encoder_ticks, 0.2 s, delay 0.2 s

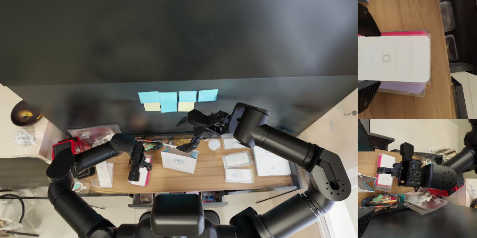R joints 37 -128 -62 -118 -96 35 40, 383 -6 403, 0 71 -71, 100 0 0, 92. L joints 90 127 72 -106 -23 -40 -69, 346 207 47, -1 1 -100, 14 99 1, 73. Camera 39 -24 1255, 46 1 -89, -1 -100 -2
2471,597,1348,708,952,2442,2499,92,3068,3489,2867,837,1787,1595,1260,73

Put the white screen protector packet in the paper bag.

2471,597,1348,708,952,2442,2499,93,3030,3473,2879,813,1837,1585,1222,65
